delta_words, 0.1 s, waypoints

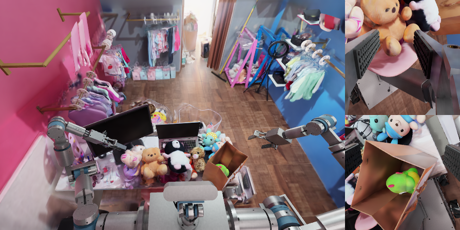R 484 875 551, -24 90 38, 83 39 -40, 87. L -307 878 521, 64 77 7, 76 -60 -25, 41. Camera 1290, -1 75 66, 100 1 0

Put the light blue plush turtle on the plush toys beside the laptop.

R left 46 down 13 away 19 ccw 5 tipright 1 close 1 L right 0 tipaway 0 close 1
